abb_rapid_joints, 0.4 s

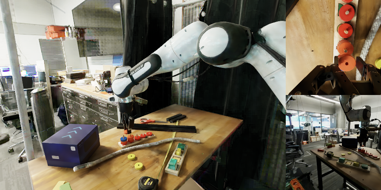R joints -9 38 14 -85 -9 121 -70, 712 19 83, 0 -1 -100, -97 23 0, 35. Camera 93 461 471, 71 -65 -25, -68 -73 -5
MoveAbsJ [-9.1,37.8,13.6,-85.0,-9.1,120.9,-70.2], vmax, fine, tool0;
g_MoveTo 35.4;

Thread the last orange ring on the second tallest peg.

MoveAbsJ [-9.9,37.2,13.2,-86.7,-8.6,122.0,-71.2], vmax, fine, tool0;
g_MoveTo 0.2;
